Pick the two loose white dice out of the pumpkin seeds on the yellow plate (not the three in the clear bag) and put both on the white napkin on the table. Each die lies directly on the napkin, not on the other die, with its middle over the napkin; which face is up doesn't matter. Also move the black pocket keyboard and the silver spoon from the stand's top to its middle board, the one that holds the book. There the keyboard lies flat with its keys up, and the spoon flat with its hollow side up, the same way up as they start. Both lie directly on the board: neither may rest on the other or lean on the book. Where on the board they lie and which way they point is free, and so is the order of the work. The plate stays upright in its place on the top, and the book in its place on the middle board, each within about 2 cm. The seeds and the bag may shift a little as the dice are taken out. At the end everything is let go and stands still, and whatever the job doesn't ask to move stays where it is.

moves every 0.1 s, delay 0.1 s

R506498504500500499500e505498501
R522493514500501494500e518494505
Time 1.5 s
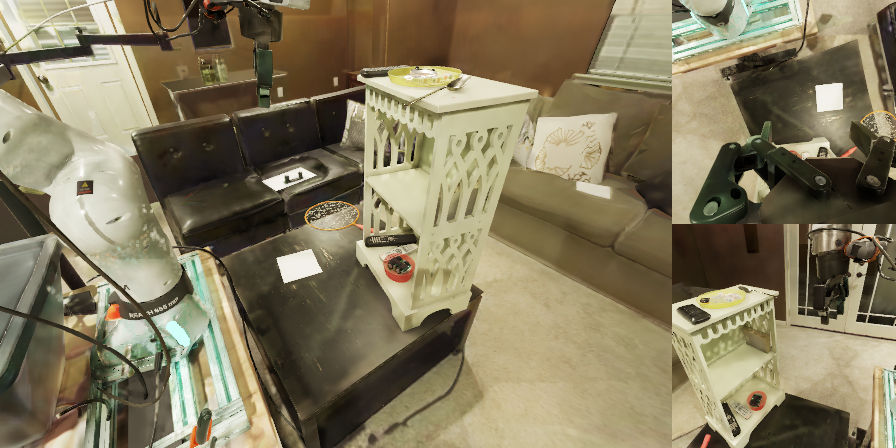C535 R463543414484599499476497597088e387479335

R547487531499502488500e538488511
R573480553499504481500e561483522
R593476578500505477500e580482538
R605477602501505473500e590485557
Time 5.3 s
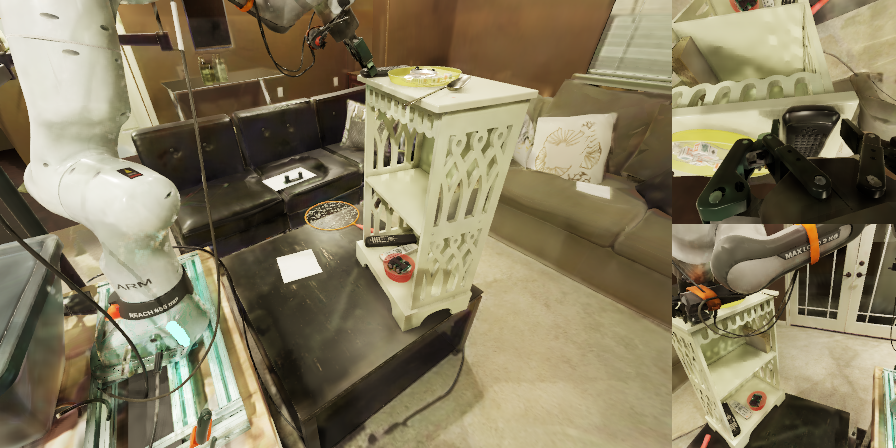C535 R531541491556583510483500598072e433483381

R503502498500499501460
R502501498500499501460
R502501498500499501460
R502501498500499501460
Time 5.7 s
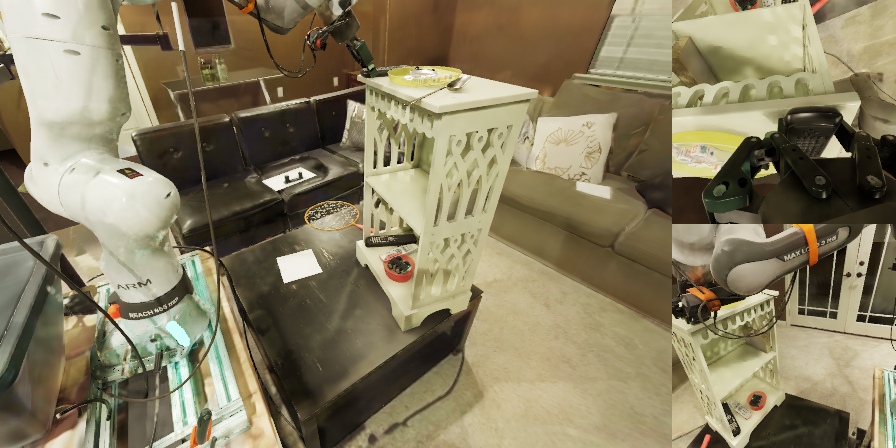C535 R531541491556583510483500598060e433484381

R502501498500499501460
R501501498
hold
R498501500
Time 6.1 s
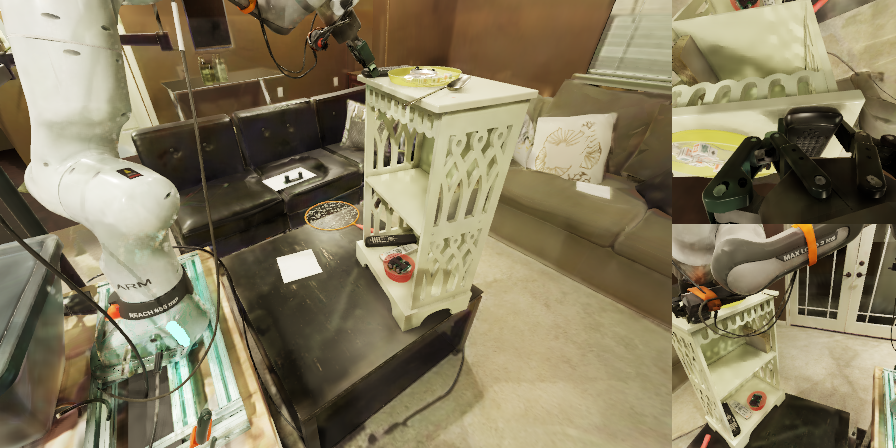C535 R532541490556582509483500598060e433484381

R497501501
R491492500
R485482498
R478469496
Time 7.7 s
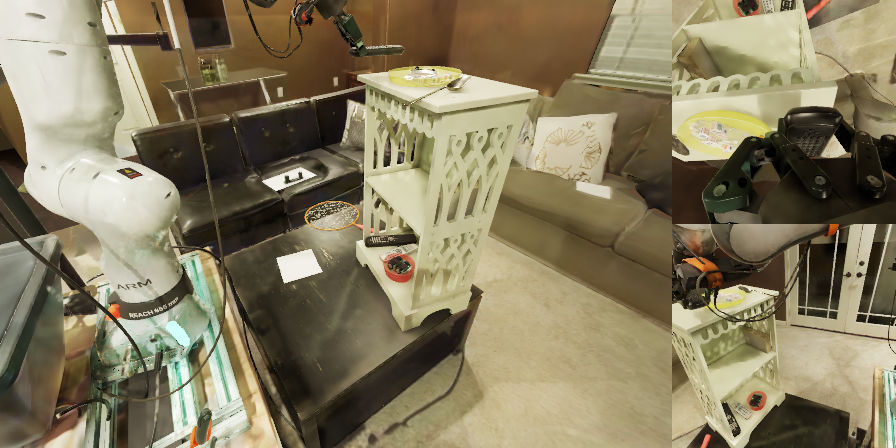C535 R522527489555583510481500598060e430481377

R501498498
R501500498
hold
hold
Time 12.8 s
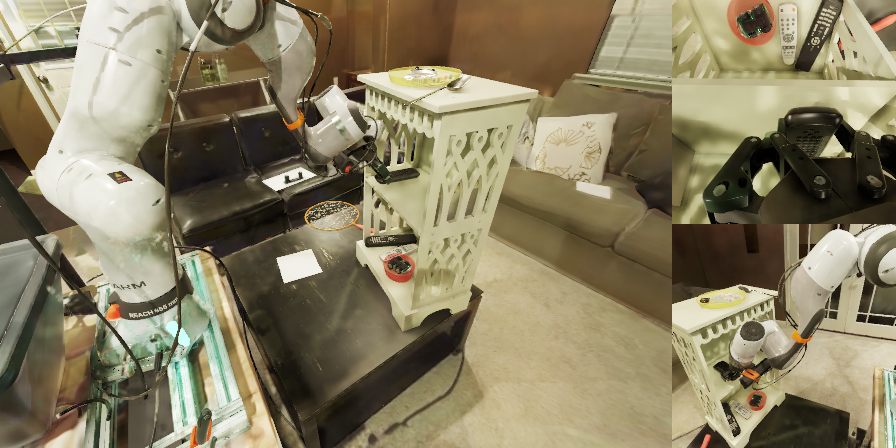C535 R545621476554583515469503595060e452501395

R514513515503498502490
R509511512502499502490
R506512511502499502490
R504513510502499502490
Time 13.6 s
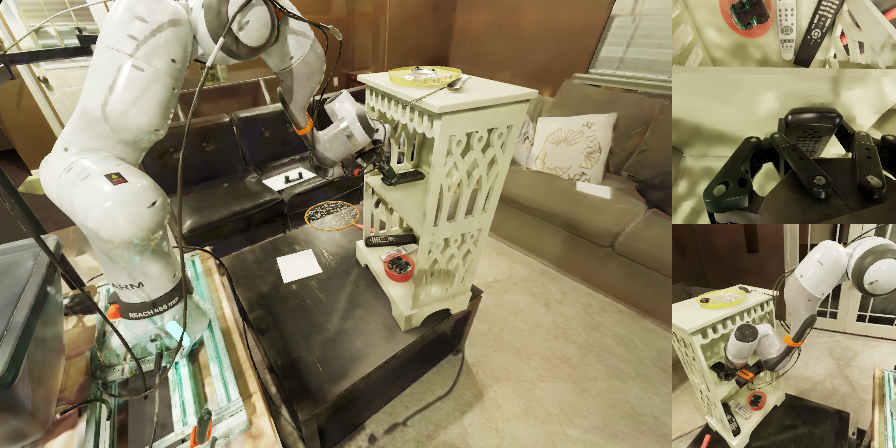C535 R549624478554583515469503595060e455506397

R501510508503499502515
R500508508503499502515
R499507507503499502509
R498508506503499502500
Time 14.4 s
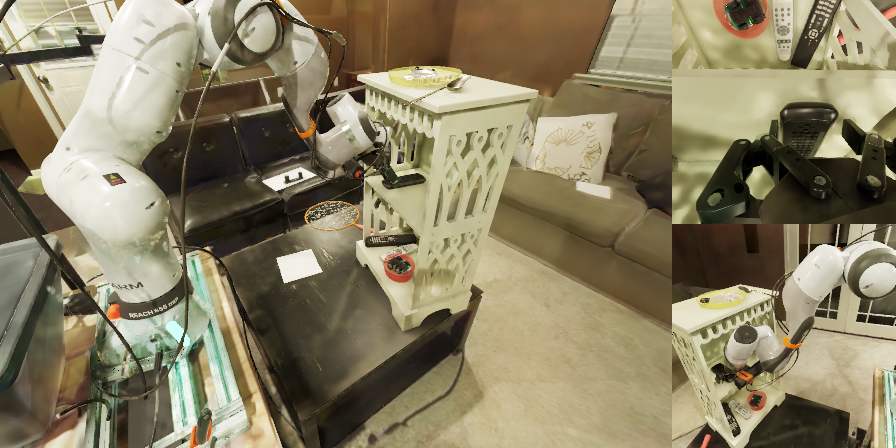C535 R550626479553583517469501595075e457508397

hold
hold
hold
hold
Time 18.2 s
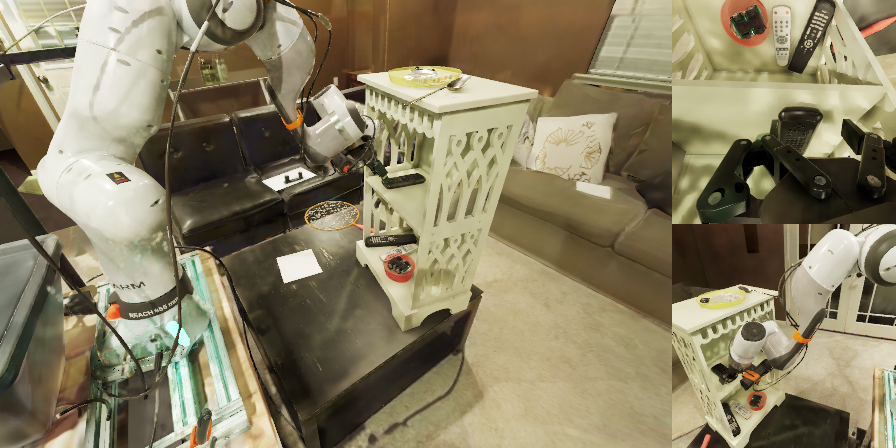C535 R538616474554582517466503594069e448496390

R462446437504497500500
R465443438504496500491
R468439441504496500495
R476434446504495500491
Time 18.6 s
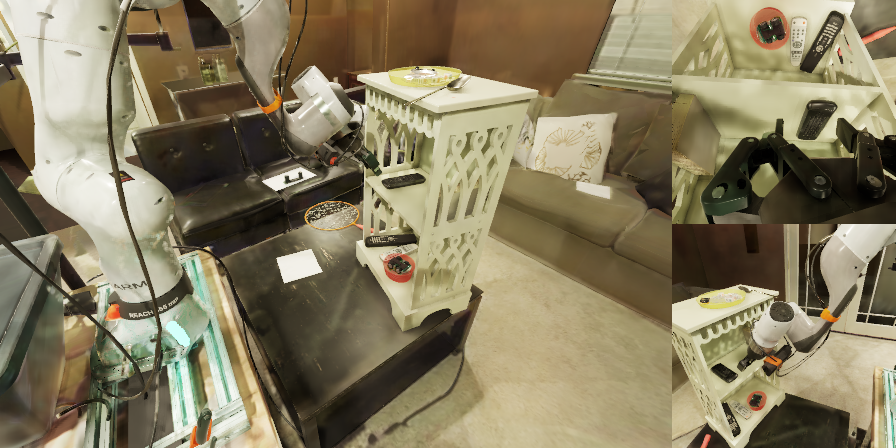C535 R529601456555581520463503593060e437483373

R483431448504494499495
R492428450503495499491
R498427451503495499495
R501426452503496499491
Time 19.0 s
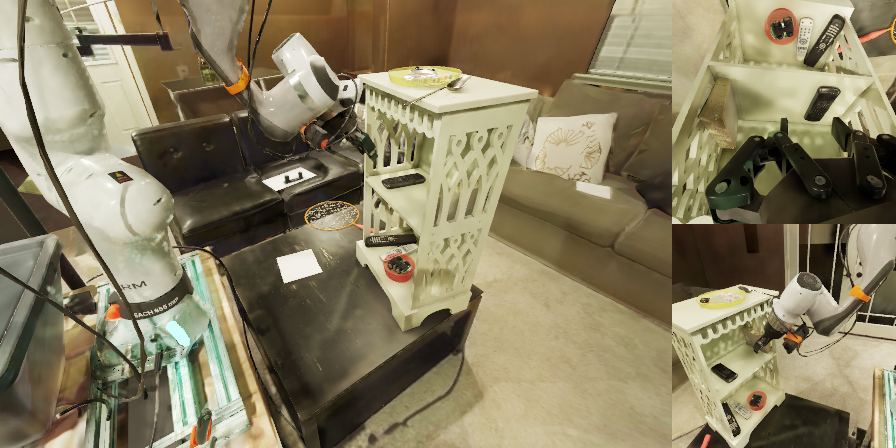C535 R526578441555580525457502590050e424475350

R502426454503495499500
R502426456503495499492
R501426458503495499495
R505431464503495500492
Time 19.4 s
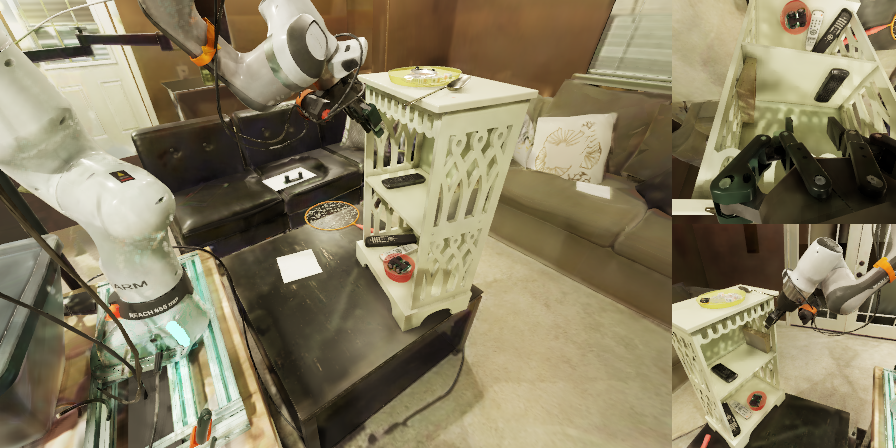C535 R527560428556578527454502589041e415476332

R510435469504495500500
R524443478504495500493
R538447486503495499500
R546455495503496499493
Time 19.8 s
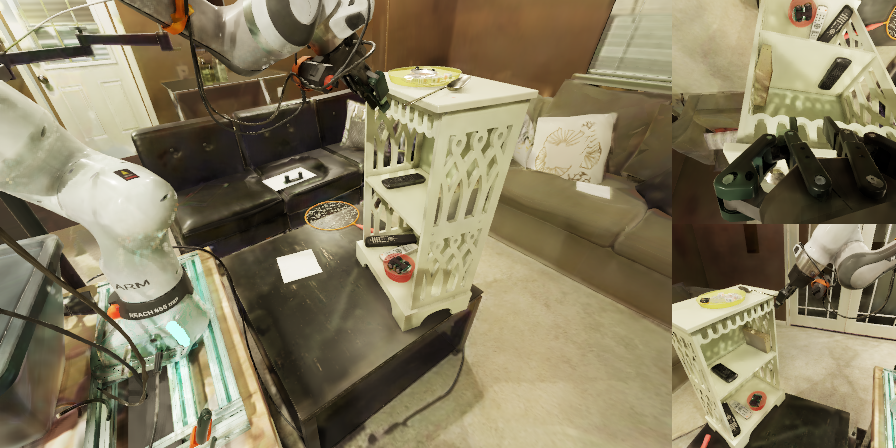C535 R530544418555577532450501586033e411479319

R547463502502497499495
R544470506
R541475508501499498500
R538478508
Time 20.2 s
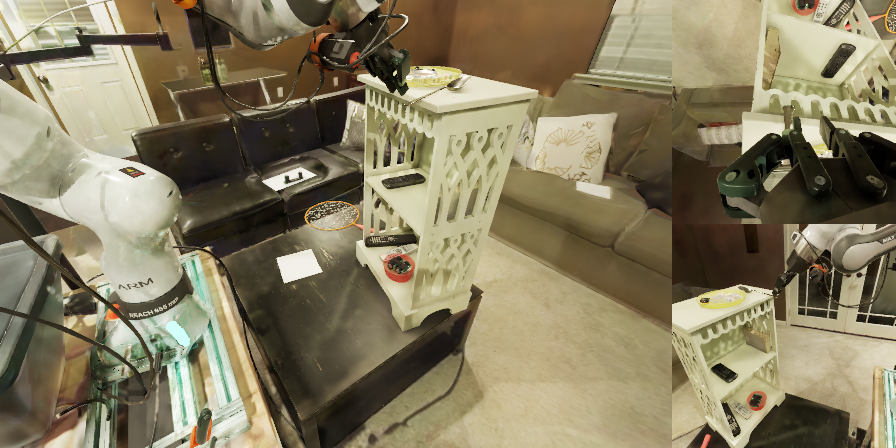C535 R538537416554577535447499585028e415480317

R531481507
R528482506500500498500
R526482506
R525482505
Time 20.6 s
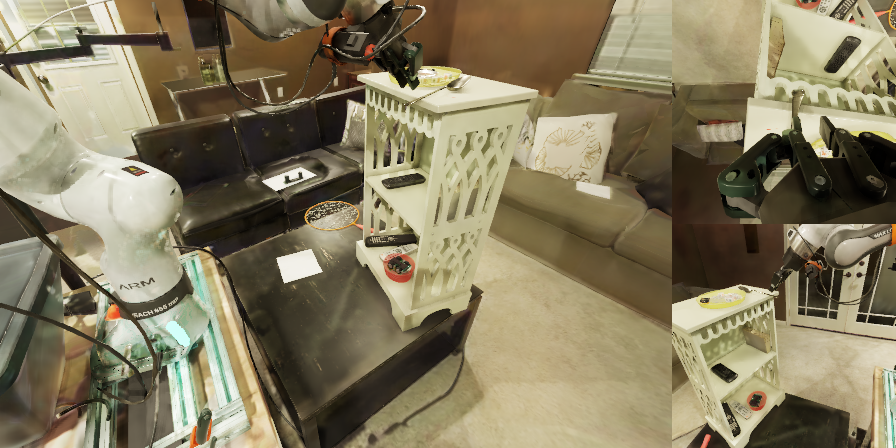C535 R543535417554577535446500584028e418479319

R525482505501500499500
R525482505
R525482505
R524482505
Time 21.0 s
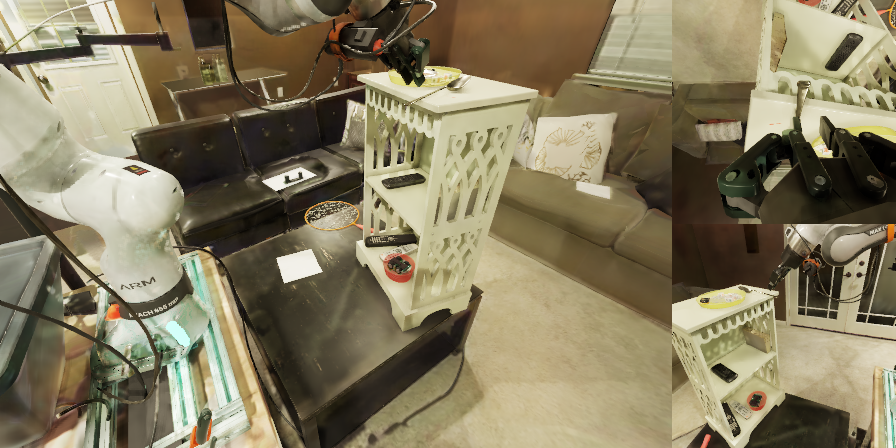C535 R545534416554577535445500584028e419479320

R521484505
R518485505
R517486505
R516486505
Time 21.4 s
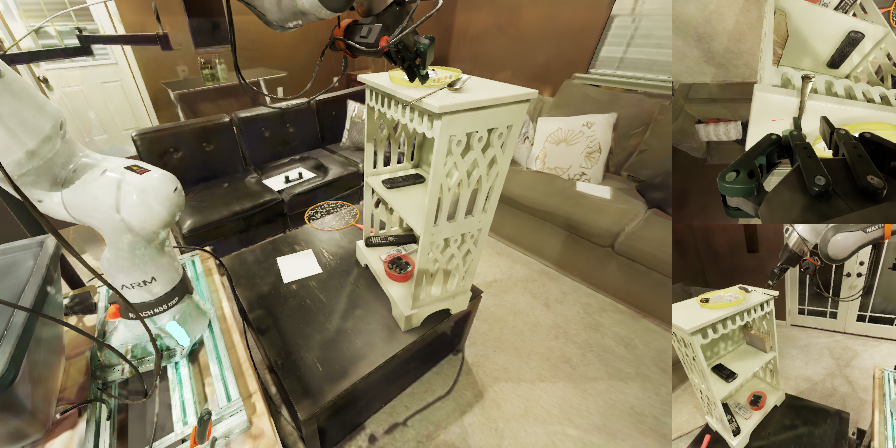C535 R547533417554577535445500584028e420478321

R516486504
R514488504
R510492503
R506496502
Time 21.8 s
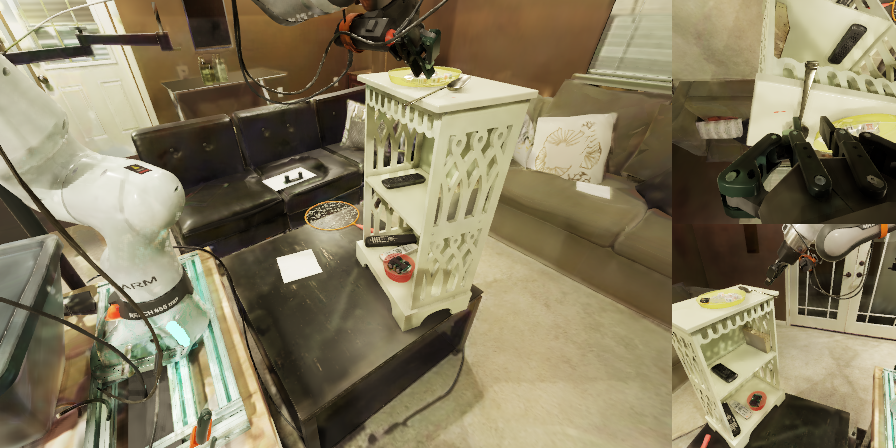C535 R550530417555576535446500584028e421478323

R502499501
hold
hold
R498500499
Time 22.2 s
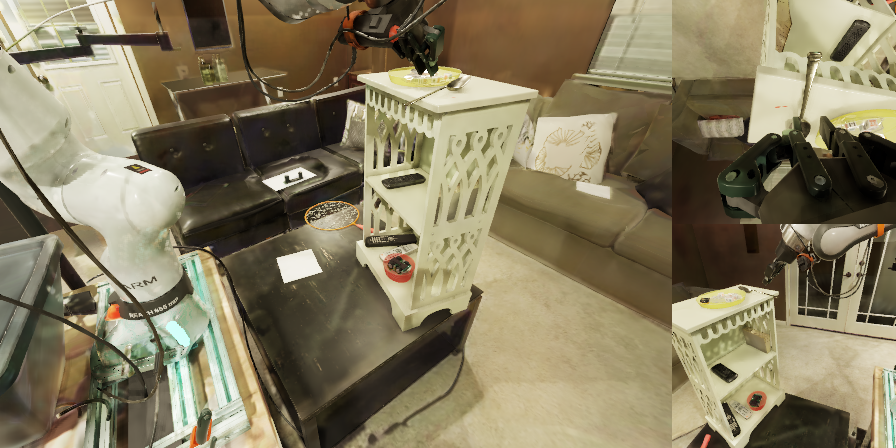C535 R551529418555576535446500584028e422478325

R498500499
R498500499
R498500499
R498500499
R498500499
R498500499
R498500499
R498501500
R498501500
R498502500
hold
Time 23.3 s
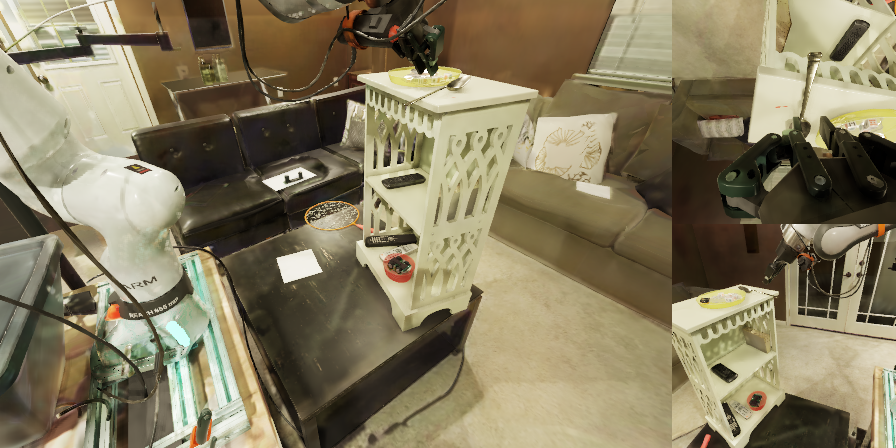C535 R551529418555576535446500584028e422478324

hold
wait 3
R509509506500501499500
R517519512500503499500
R522526515500503499500
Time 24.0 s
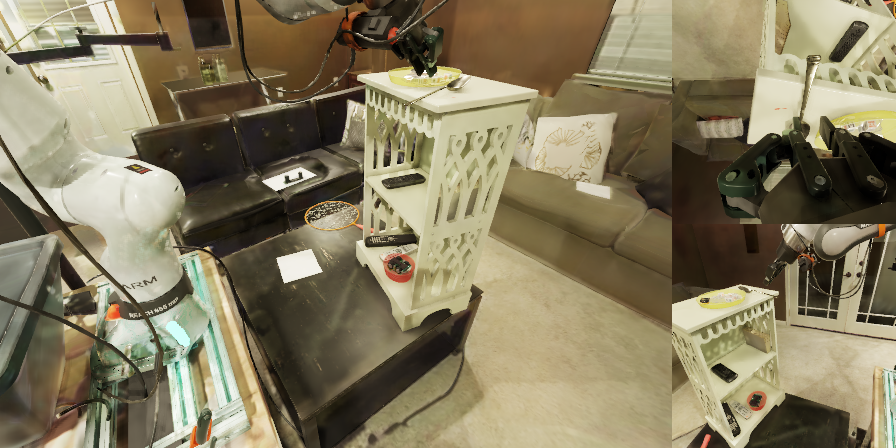C535 R551531418555576536446500584028e422477325

R524528516500503500500
R523524515
R521517512
R518509509
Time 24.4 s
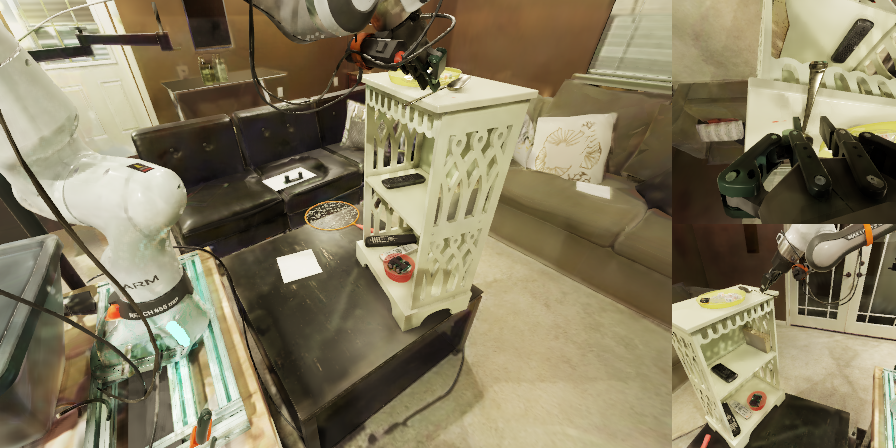C535 R555539421554576535447498585028e426476331

R516504507
R513500505499501498472
R511499504499501498472
R509499503499501499476
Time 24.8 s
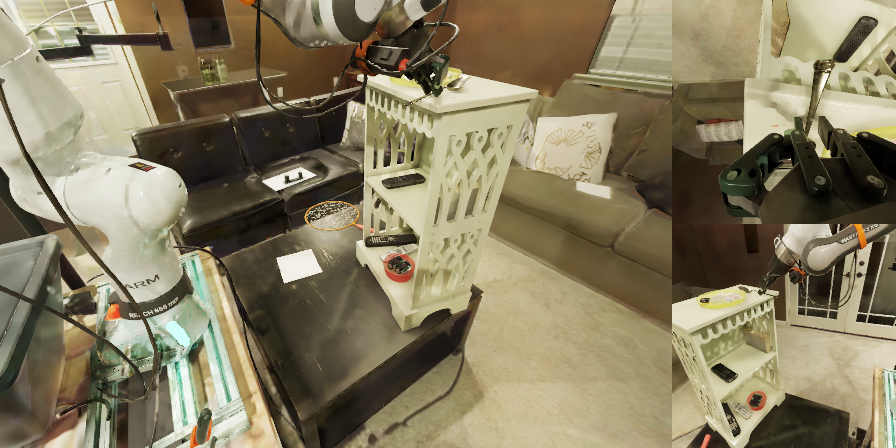C535 R557541422555576535447499585014e427476334

R508499503499501499486
R508499503499501499493
R508499503499501499493
R507499503499501499493
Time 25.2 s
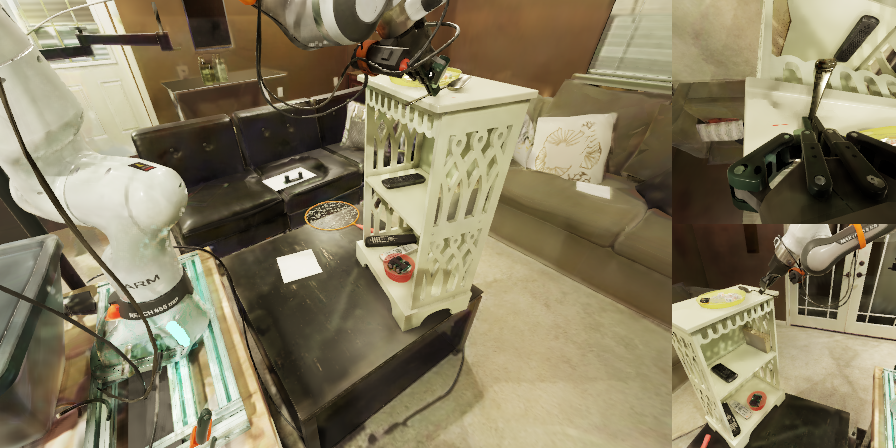C535 R558541422555576535447499585007e427476335

R506499502
R504500502
R502500501
hold
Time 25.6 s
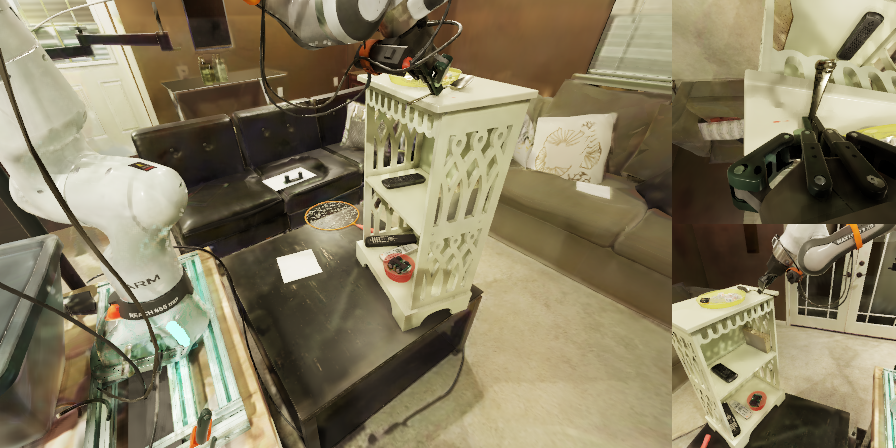C535 R559540423556576534448500585007e428476337

R494491497
R488482494
R481469491
R473459487
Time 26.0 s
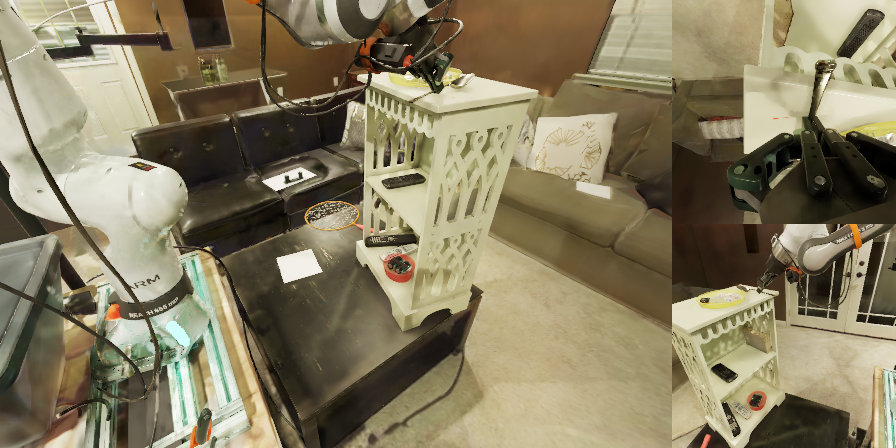C535 R559538424556575534447500585007e427476335

R472458485
R473461483
R480474484
R486485487
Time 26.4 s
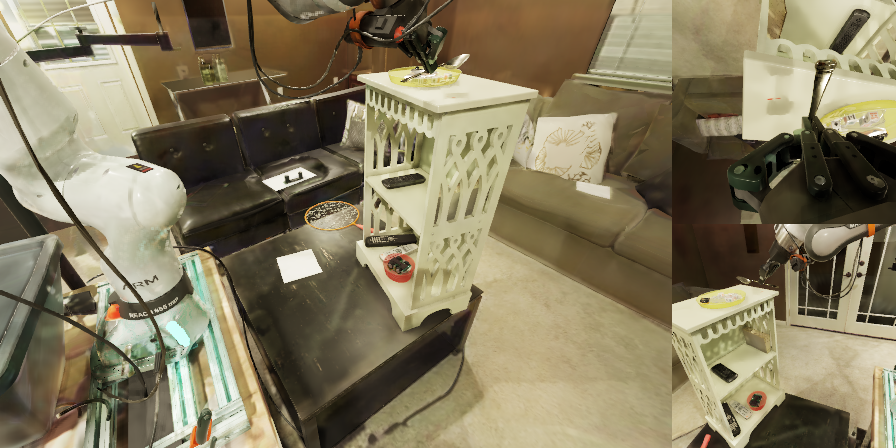C535 R553527422555575536446499584007e424477329

R490494489
R492497491498503500493
R492498491498503500493
R493498491498503500493
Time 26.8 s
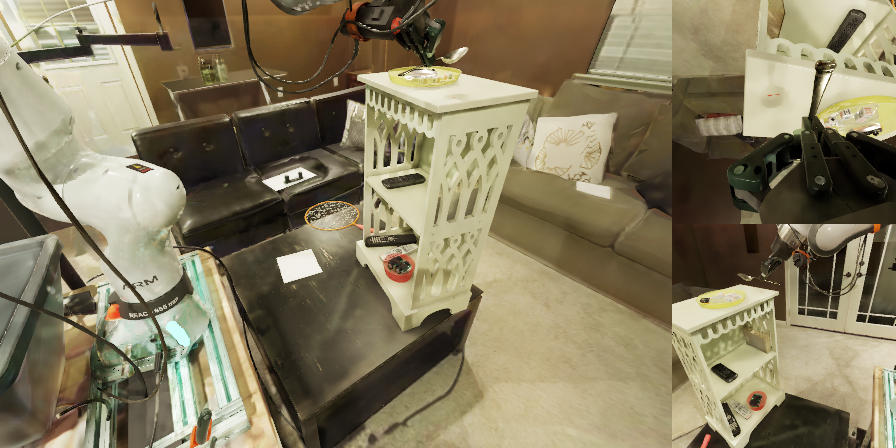C535 R552526422555575536447499585007e423477327

R493498492
R494499494
R495500496
R497501498
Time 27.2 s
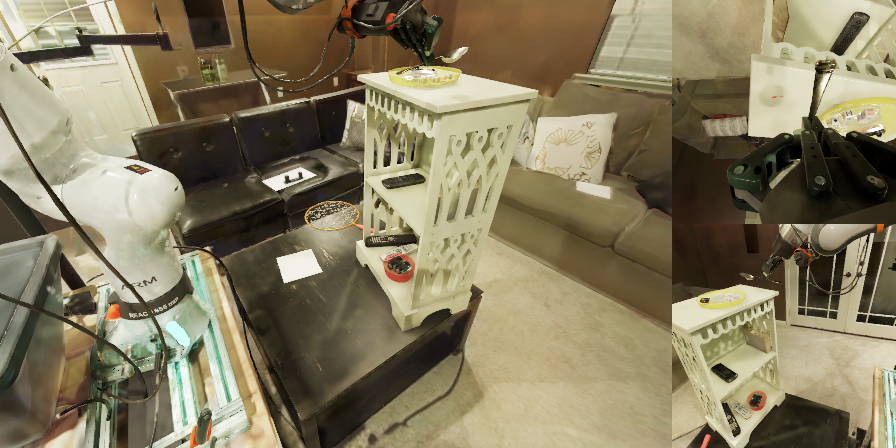C535 R551525420556576533449500586007e421477326

hold
hold
hold
R501500502
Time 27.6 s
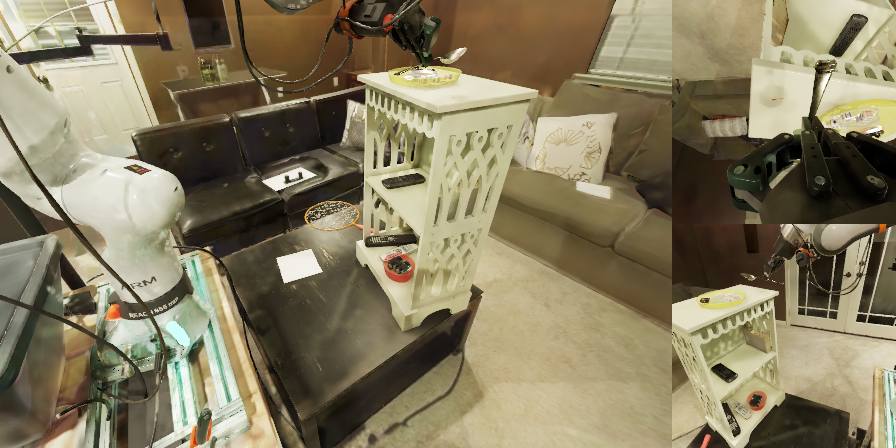C535 R550526420556576533449500586007e421477325

R501500502
R502500502
R502500501
R502500501
R502500501
R502500501
R502500501
R502500501
R502500501
R502499501
R502499501
R502499501
R502498501
R491498498
R480499495
R465499491500501500493
R453500486500502501493
R444502482
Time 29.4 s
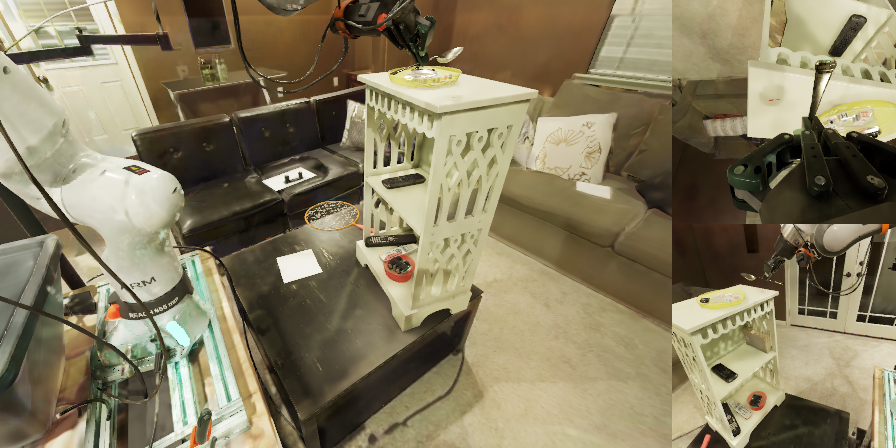C535 R546525420557576532450501587007e418478323

R440502479500502501494
R439503478500502501494
R439506478500503501493
R440510479500503501493
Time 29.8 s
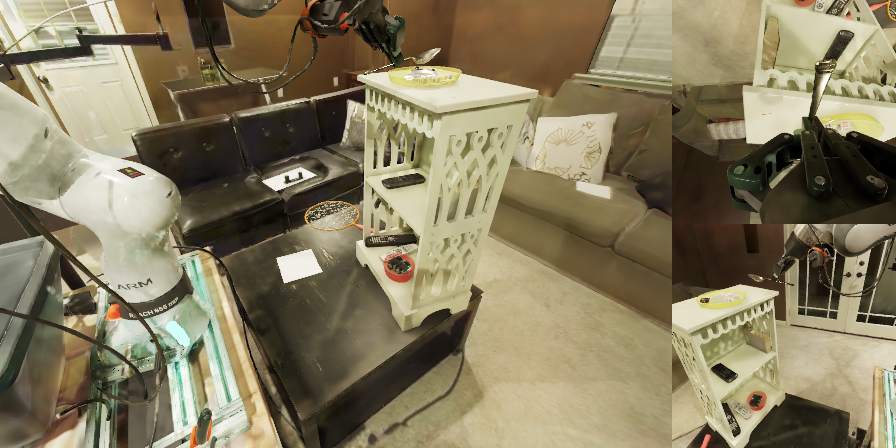C535 R531525417557576531452500588007e410481315

R444520482499503500494
R448529485499504500493
R459539491499504500494
R468546495499504500493
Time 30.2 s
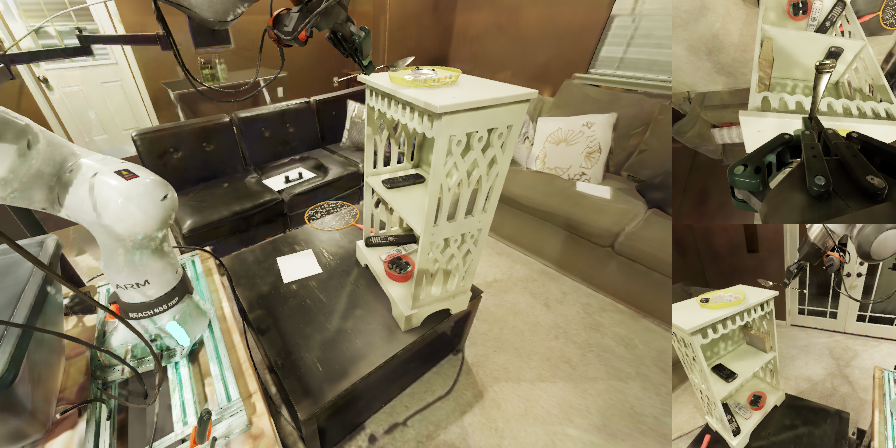C535 R518531416557577529455499589007e402484310

R479549500499503500493
R487550504500503500494
R492550506500503500494
R496551508500503499494
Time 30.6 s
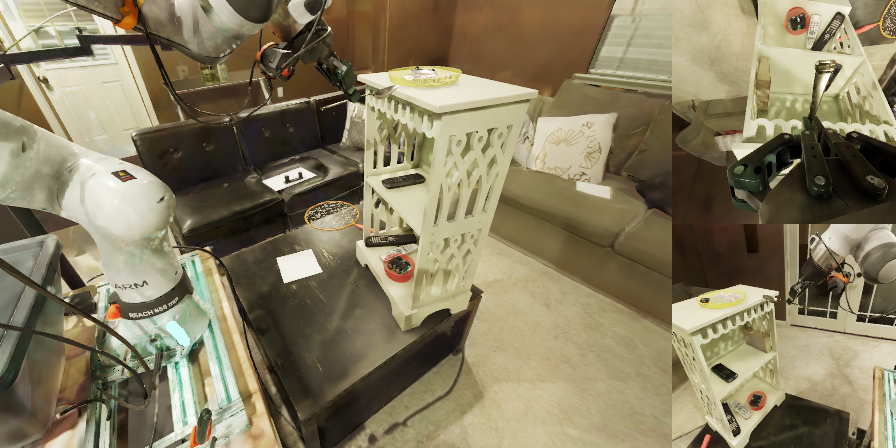C535 R513544417557578527458499591007e400483311

R498551510499503499494
R499551511499503499493
R502551512499503500494
R505550513499503500493
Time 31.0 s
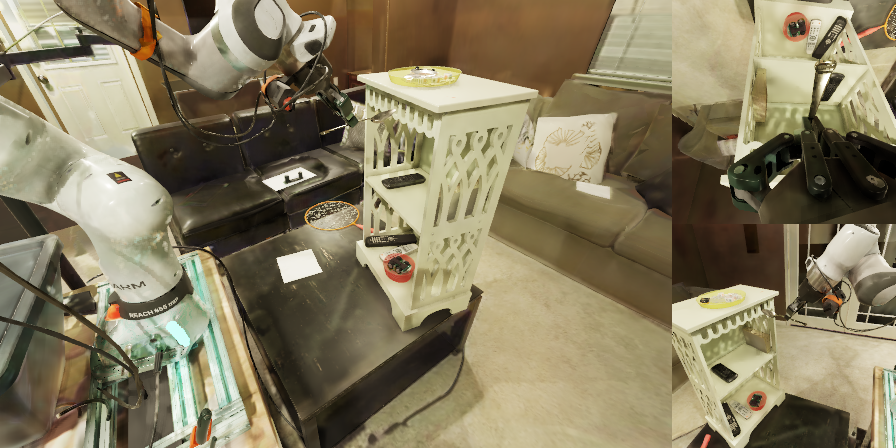C535 R513559421558578526460499592007e403479320

R508550513499503500494
R512549514499503500494
R515548515
R518546517
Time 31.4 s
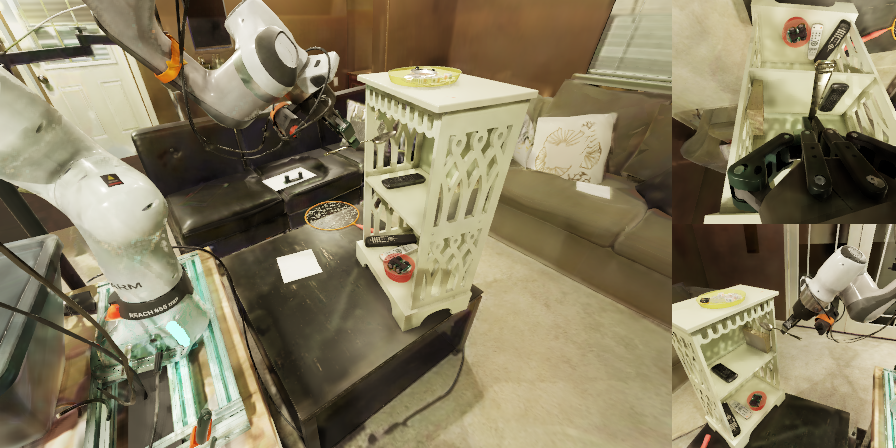C535 R515573425558578523463500593007e409475333

R523543519500502500494
R526542521
R528541522
R529541523501501501494
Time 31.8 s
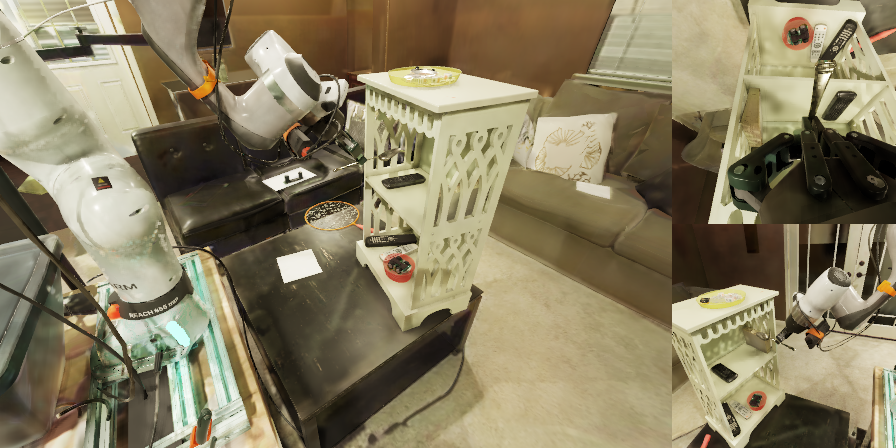C535 R521585429559578522464501593007e420474347

R530541523
R530540524501501501494
R530540524
R529540525501501501494
